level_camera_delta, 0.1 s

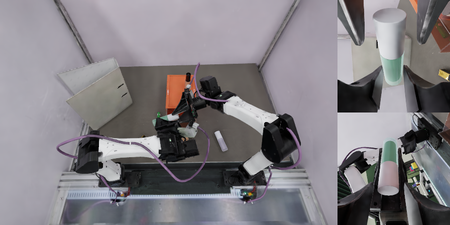R 8 666 371, -94 27 -20, 32 92 -24, 48. L -59 685 356, -10 27 96, 30 93 -23, 30. Camera 924, -3 86 51, 100 4 0

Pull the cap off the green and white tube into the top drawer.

R495502505501503499501 L500500500500500500470
